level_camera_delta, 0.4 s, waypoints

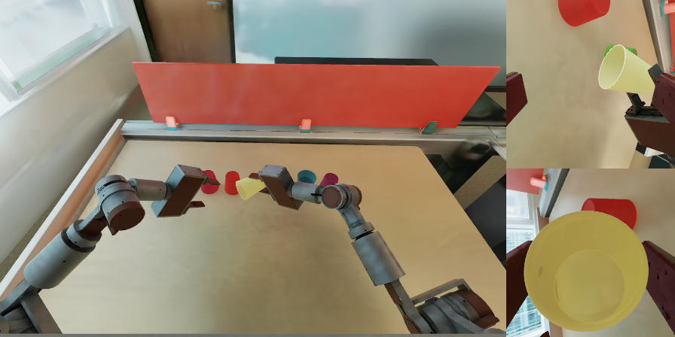R 16 655 544, -65 50 58, 48 85 -19, 61. L -144 617 467, 54 69 48, 57 -72 39, 84. Base. Camera 812, 0 73 68, 100 0 0

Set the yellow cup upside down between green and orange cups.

R500516543522478448459 L455507498531527542500 B500500500
